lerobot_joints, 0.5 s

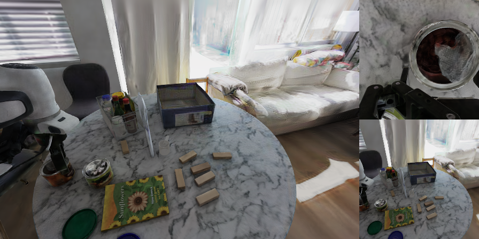R joints 5 2 6 -158 5 156 25, 360 74 51, -9 2 -100, 32 95 -1, 88. Camera 296 -466 504, 67 47 -57, 57 -82 1
{"j1.pos": 5.3, "j2.pos": 1.5, "j3.pos": 5.8, "j4.pos": -158.0, "j5.pos": 4.8, "j6.pos": 155.8, "j7.pos": 24.7, "grip.pos": 100}

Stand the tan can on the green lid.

{"j1.pos": 5.9, "j2.pos": 2.9, "j3.pos": 6.5, "j4.pos": -160.5, "j5.pos": 4.1, "j6.pos": 161.0, "j7.pos": 25.7, "grip.pos": 100}
